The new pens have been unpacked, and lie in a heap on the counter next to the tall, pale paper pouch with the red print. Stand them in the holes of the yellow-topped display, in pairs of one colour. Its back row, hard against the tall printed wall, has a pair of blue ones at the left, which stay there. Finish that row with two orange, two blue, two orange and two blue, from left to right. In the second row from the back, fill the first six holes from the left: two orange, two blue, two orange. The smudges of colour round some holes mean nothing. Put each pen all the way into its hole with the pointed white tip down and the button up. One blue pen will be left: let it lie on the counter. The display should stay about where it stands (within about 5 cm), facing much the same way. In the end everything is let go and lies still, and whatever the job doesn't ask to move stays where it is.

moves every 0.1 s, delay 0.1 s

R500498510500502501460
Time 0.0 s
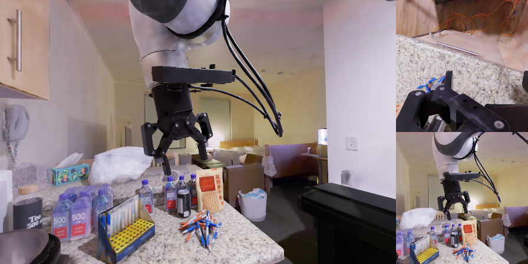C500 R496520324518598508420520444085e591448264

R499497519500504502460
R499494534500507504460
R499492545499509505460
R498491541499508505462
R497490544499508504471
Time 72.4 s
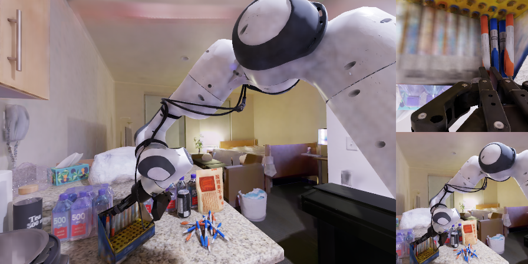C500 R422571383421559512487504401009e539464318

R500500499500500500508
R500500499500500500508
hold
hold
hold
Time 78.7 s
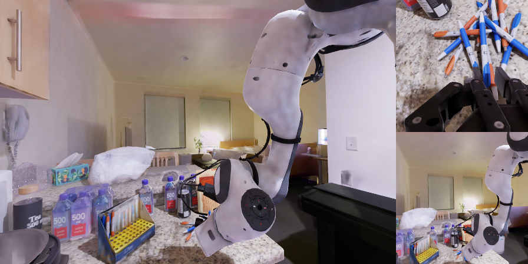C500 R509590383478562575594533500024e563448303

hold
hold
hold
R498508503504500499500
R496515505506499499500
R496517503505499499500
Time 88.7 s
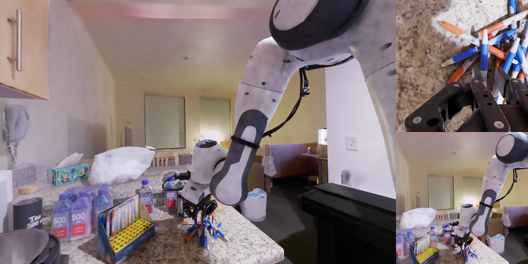C500 R501590399491592538597500522024e560453315

R498518510
R497515508
R496510505
R496508504
R497507504
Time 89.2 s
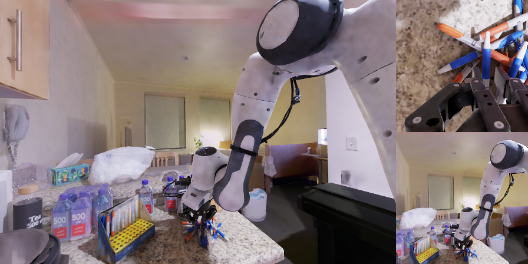C500 R500596402491592537598501522024e557456320

R498506504
R498506504
R499506503
R499504502
R499503502
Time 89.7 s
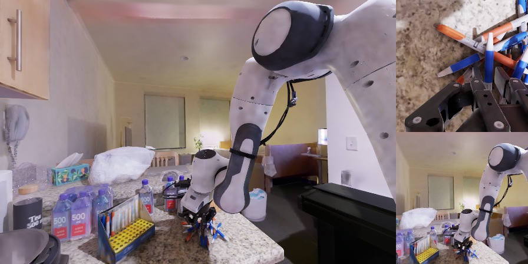C500 R500599402491592538598501522024e555458322

R499501502
hold
hold
hold
hold
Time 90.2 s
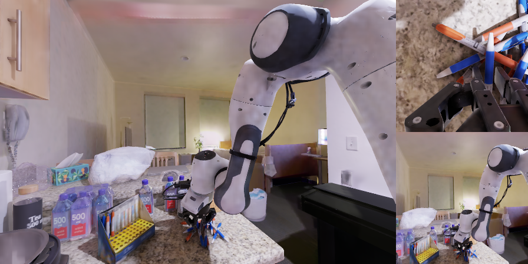C500 R500599403491592538598500522024e555458323

hold
hold
hold
hold
hold
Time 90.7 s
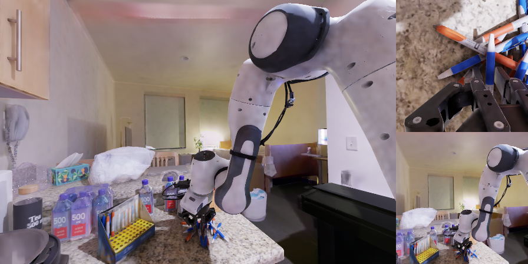C500 R499599403492592539598500521024e554458322

R500500500500500500477
R500501500500500500477
R500500499500500500480
R500499499500500500490
R500495499500500500492
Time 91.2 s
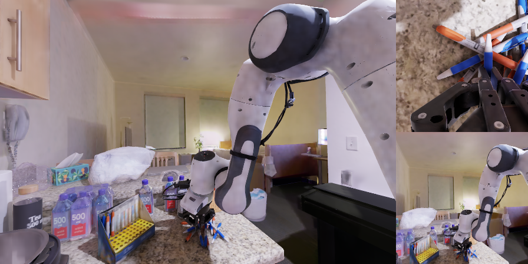C500 R500599403492592539598500521009e554458322

R500491499500500500492
R500482499500500500492
R500472499
R495461495498499499492
R493453491496499497492
R484460482492499496492
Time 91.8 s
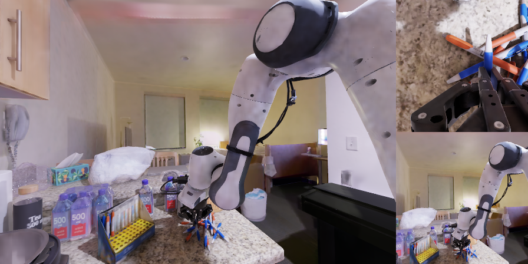C500 R496594404490592539598502521009e556457320

R476471475489499495492
R473482474488499495492
R469494475487498495492
R468502477486498495492
R471506481487499496492
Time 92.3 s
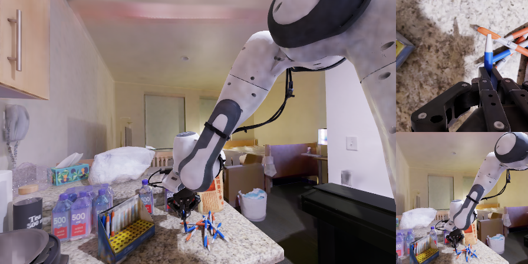C500 R486585398493595530598501520009e558454315

R476519486488499497492
R482528490490499498492
R490527493492499498492
R495527495494499498492
R497523496495499499492
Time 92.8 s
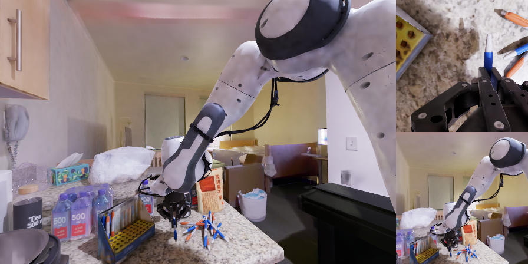C500 R477590393496598520598500520009e553457320

R497518496497499499492
R498515497
R498513498
R498511499
R499508499
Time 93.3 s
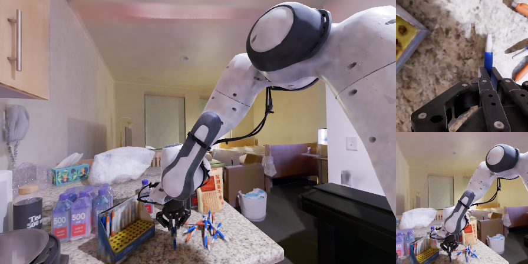C500 R476598392497599517598500521009e550461324

R499508500
R499508500
R499507499
R499506499
R499505499
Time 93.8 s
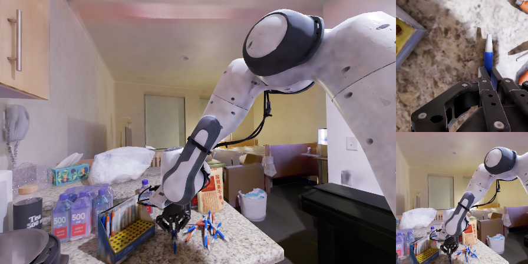C500 R476601392497599517598500521009e549462326

R499503499
hold
hold
hold
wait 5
R500500500500499500514
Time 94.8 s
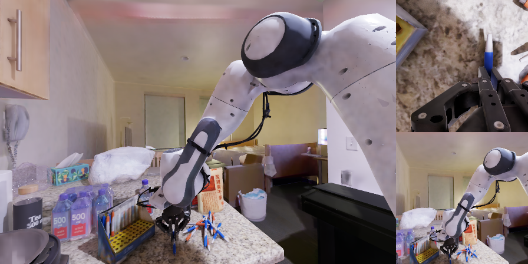C500 R476602392497599517598500521009e549463326

R500500500500499500508
R500500500500499500508
hold
hold
hold
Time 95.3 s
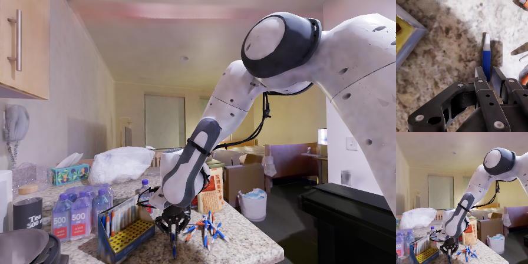C500 R476602392497599517598500521016e549463326

hold
hold
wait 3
R500495500501501500500
R500490500503501499500
R501480497509501497500
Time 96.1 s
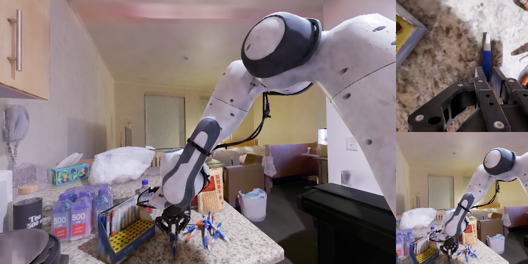C500 R476602392497599517598500522016e549463326

R503471493515502496500
R506470481521503495507
R510473469524503495507
R513478462525503498505
R515483462523503500500
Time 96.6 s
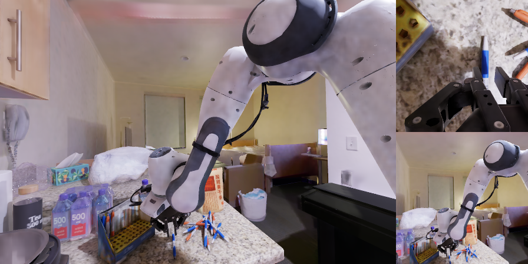C500 R475596390503592539597488522024e546459318

R516485470518504502500
R517487477515504503500
R516487484514503504500
R515487486512503504500
R514488487511503504500
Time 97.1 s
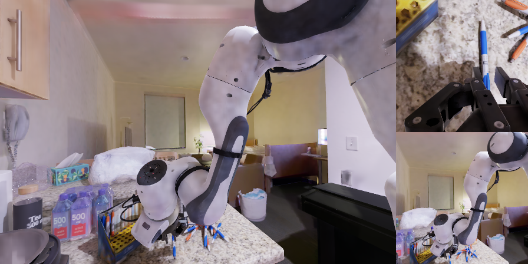C500 R476594380500582557597485521024e546456309

R513488488510503504500
R512489491509503503500
R511491491506500509500
R510494491503498516500
R510494492501498515500
